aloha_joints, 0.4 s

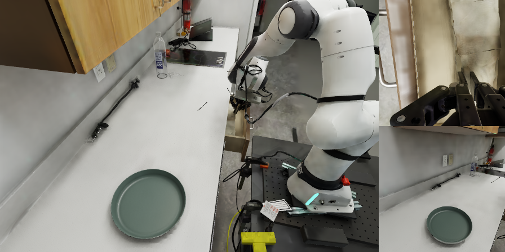R joints -59 35 -1 -122 36 160 -3, 292 -496 125, 22 1 -98, 98 1 22, 9. Camera 341 520 870, 17 -73 -66, -97 -23 0
[-1.027, 0.605, -0.019, -2.135, 0.620, 2.789, -0.057, 0.10]

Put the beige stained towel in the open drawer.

[-1.027, 0.606, -0.018, -2.135, 0.623, 2.791, -0.060, 0.34]
